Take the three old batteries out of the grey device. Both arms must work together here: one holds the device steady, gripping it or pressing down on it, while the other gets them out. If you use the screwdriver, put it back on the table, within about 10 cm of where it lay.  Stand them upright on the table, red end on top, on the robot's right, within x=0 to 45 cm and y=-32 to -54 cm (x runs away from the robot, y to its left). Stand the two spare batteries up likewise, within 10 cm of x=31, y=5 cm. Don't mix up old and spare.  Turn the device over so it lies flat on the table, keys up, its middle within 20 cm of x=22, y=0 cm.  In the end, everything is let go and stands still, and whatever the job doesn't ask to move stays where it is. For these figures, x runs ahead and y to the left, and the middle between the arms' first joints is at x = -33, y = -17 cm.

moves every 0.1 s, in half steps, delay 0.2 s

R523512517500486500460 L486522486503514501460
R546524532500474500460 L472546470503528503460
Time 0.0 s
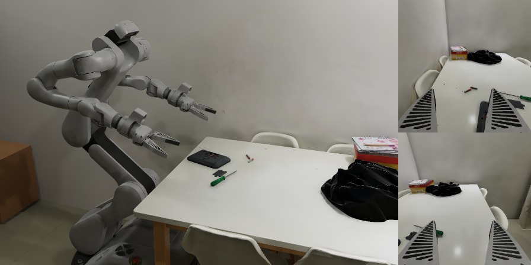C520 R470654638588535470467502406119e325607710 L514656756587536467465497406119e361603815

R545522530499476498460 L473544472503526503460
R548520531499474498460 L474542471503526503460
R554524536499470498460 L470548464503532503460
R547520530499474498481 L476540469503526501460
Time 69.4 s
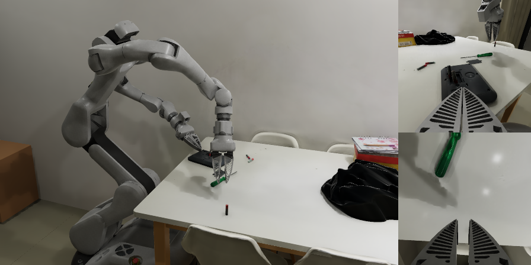C520 R520684629499591458599494484025e460565634 L499696738554541427420501441000e384617831

R490500565531504491500 L492526514504498505500
R490498548524504491500 L492526514505498507500
R490498548524504491500 L492526512505498507500
R488500566531504491500 L492526514505498507500
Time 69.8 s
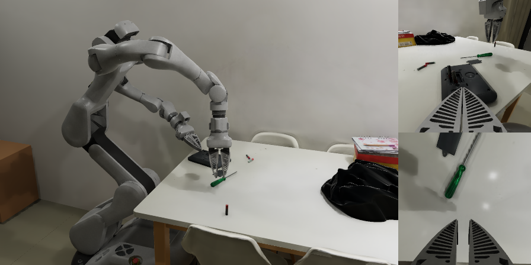C520 R518685640503597475598492481025e454564626 L499696738554541427420501441000e384617831

R490500553525504493500e465522462 L492526514505498507500
R487502552526504495500e462530461 L492526514505498507500
R485504563531504493500 L492526514504498505500
R487504552525504493500 L492526514504498505500
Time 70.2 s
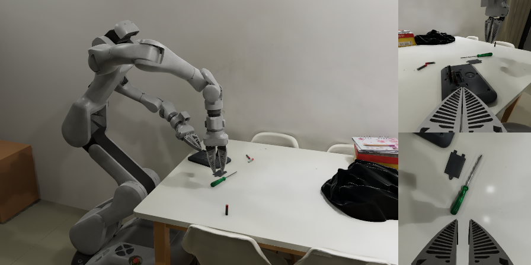C520 R516684651508599492597490477025e447566618 L499696738554541427420501441000e384617831

R485502552525504493500 L492526514504498505500
R487500569531504491500 L492526514505498507500
R488502554526504495500 L492526512505498507500
R488502554526504495500 L492526514505498507500
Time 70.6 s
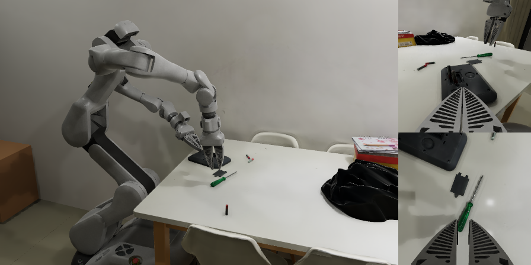C520 R515685660513599508596489474025e441571612 L499696738554541427420501441000e384617831

R489500568531504491500 L492526514505498507500
R488500554525504493500 L492526514505498507500
R486500554526504495500e454542481 L492526514504498505500
R489498568533504490500e447550483 L492526514504498505500
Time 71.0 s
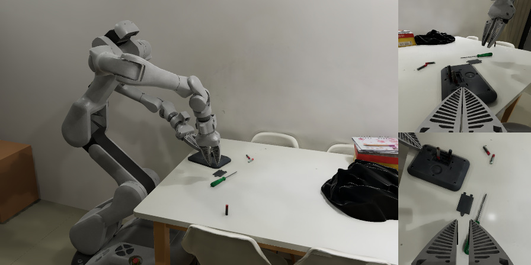C520 R512685674519594528594490469025e431577607 L499696738554541427420501441000e384617831

R483508551526504495500 L492526514505498507500
R485504552526504495500 L492526514505498507500
R487498569531504491500 L492526514505498507500
R488500555525504493500 L492526514504498505500
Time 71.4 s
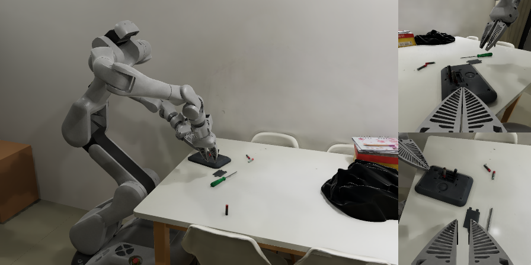C520 R511685683524587543593491465025e424584604 L499696738554541427420501441000e384617831

R486500554526504495500 L492526514504498505500
R488498566531504493500 L492526514505498507500
R488500554526504495500 L492526514505498507500
R487504552525504493500e468544505 L492526514505498507500
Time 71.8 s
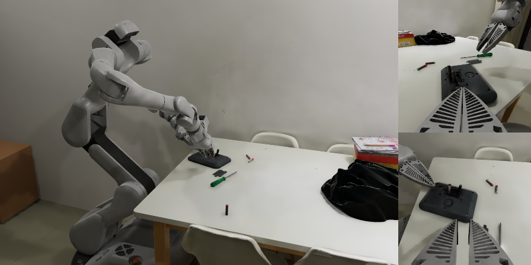C520 R509685697531575559592493462025e416591603 L499696738554541427420501441000e384617831

R489502564531506491500e467554508 L492526514504498505500
R485506550526504495500 L492526514504498505500
R487506552526504495500 L492526514505498507500
R493500562531504491500 L492526512505498507500
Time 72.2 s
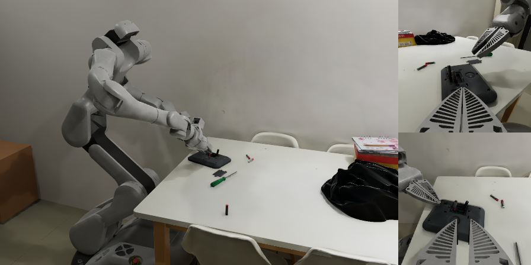C520 R507684708536560571591495458025e411599604 L499696738554541427420501441000e384617831

R490502553523504494500 L492526512505498507500
R497516550516502496500 L492526514505498507500
R507522553514502497500 L492526514505498507500
R505516543510502498500 L492526514504498505500
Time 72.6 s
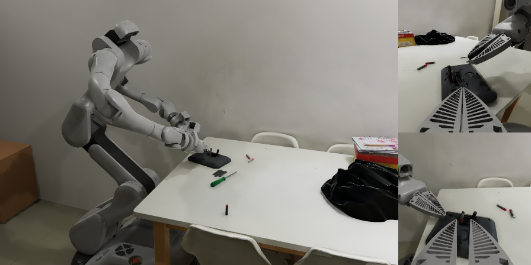C520 R505685719540546579590498456025e409607606 L499696738554541427420501441000e384617831

R507516531e509532520 L492526514504498505500
R514518527e511530519 L492526514504498505500
R507526525 L492526514505498507500
R506516515 L492526514505498507500
